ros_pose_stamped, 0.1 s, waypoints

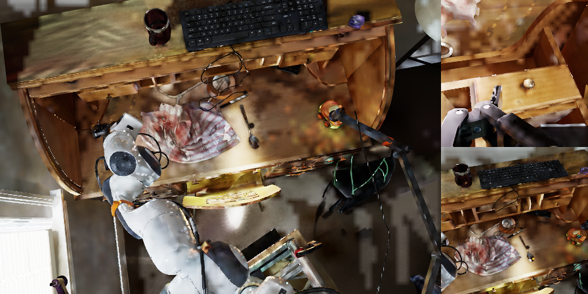R 787 82 257, 67 -3 -74, 28 93 22, 88. Camera 291 -42 1385, 19 -12 -98, -54 -84 0
pose: {position: {x: 0.7872, y: 0.0823, z: 0.2569}, orientation: {x: 0.173, y: 0.916, z: 0.051, w: 0.358}}
gripper: {position: 0.0884}

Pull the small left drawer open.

pose: {position: {x: 0.7931, y: 0.0806, z: 0.2532}, orientation: {x: 0.174, y: 0.916, z: 0.051, w: 0.359}}
gripper: {position: 0.0810}
